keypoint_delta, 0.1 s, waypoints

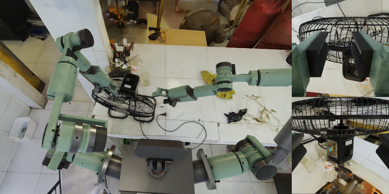R 64 764 405, -70 68 22, -69 -72 7, 75. L -167 718 412, 30 95 0, -90 28 33, 26. Camera 1235, 0 88 48, 100 0 0

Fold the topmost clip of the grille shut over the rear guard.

R500500500503504500497497500 L501510503513495493484504503
